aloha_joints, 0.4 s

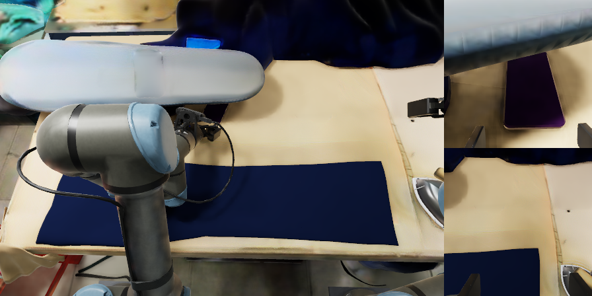R joints -73 -55 -111 -79 83 15, 375 -380 413, 45 -1 -89, 0 -100 1, 87. L joints -89 -129 -132 42 74 12, 595 123 34, 77 -28 -58, -34 -94 0, 88. Camera 15 5 960, 46 5 -89, 3 -100 -5
[-1.556, -2.244, -2.308, 0.741, 1.300, 0.214, 1.00, -1.275, -0.966, -1.935, -1.384, 1.451, 0.260, 0.99]

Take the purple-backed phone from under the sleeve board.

[-1.564, -2.253, -2.294, 0.738, 1.305, 0.209, 1.00, -1.275, -0.966, -1.935, -1.384, 1.451, 0.260, 0.99]
